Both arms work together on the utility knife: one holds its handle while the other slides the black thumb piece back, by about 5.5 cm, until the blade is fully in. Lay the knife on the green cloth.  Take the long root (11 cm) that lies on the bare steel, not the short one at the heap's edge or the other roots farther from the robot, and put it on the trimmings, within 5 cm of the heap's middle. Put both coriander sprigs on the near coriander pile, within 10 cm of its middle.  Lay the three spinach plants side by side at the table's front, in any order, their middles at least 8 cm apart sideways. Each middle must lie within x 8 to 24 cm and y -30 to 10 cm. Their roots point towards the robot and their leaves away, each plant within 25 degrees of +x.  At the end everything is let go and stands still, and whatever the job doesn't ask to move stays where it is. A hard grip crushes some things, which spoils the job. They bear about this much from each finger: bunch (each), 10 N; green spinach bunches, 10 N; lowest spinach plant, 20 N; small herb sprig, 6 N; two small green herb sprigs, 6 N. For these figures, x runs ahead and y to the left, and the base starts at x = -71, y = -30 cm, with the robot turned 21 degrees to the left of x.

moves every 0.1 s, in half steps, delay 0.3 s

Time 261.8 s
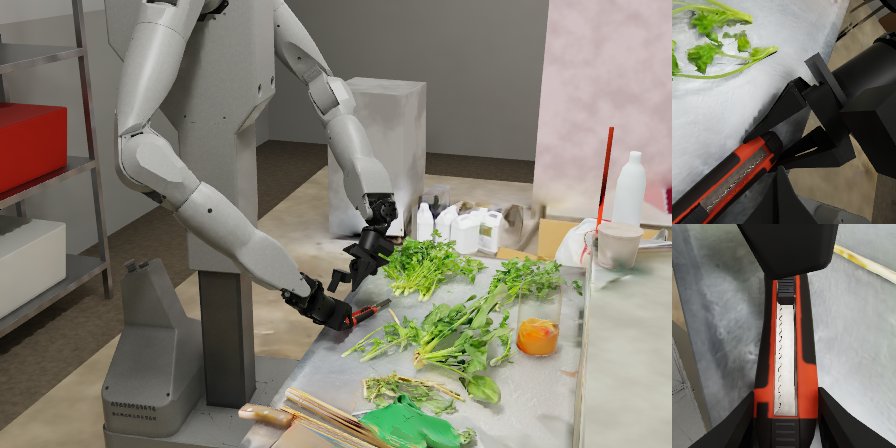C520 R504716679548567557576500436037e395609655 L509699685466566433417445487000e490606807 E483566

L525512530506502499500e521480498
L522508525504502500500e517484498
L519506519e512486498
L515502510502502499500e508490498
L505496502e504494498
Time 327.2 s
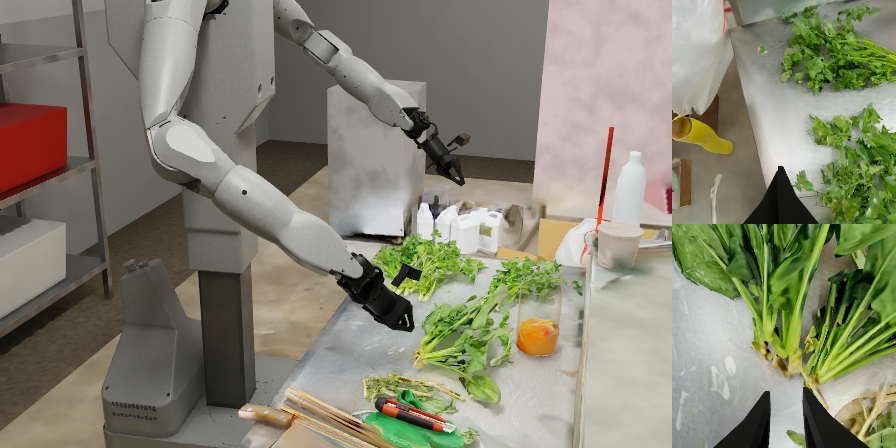C520 R539695635556574538556500417020e418601643 L589662790560570462445501416000e484584881 E483566

R497498495
R497498495
R498498496
hold
hold
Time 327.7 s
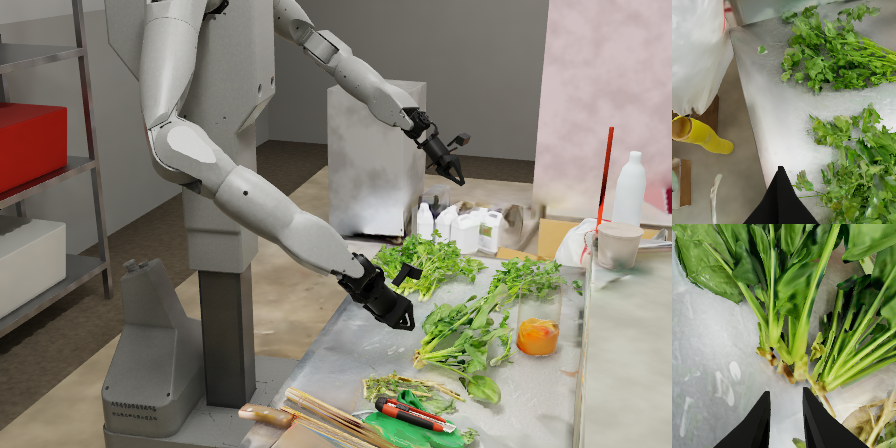C520 R538695635555574538556500417020e418602643 L589662790560570462445501416000e484584881 E483566

hold
R516514510500500500528
R531528520500498500528
R555542537502498499516
R574548560
R567548555
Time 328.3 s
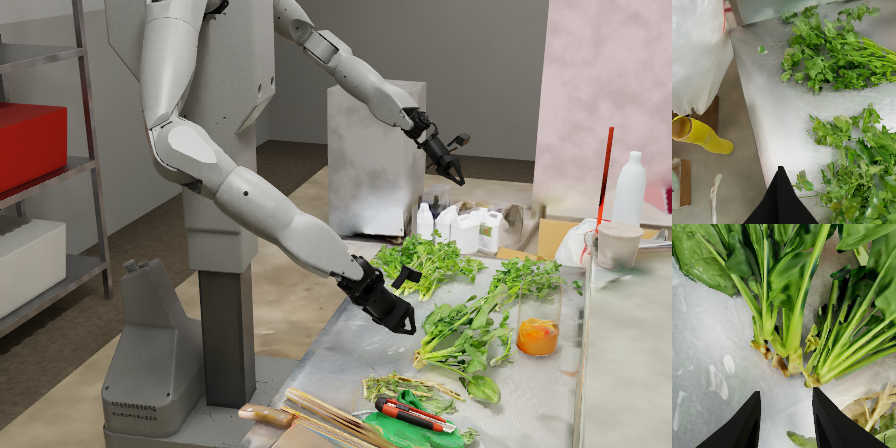C520 R538699632555576535556499417046e422602646 L589662790560570462445501416000e484584881 E483566

R555540545
R535530527
R517522511
R510508506
R505502504
